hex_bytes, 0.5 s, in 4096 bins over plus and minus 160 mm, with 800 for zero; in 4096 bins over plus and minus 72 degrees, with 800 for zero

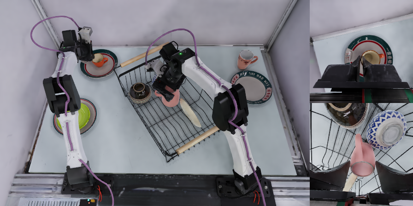R 56 859 566, -28 95 14, 48 1 88, 84. L -345 893 817, 23 64 74, 97 -5 -26, 6. Camera 958, -2 86 51, 100 2 0

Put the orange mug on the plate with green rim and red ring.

7DF7F48208057EF8070147D87FC8167FA7F87FDB15
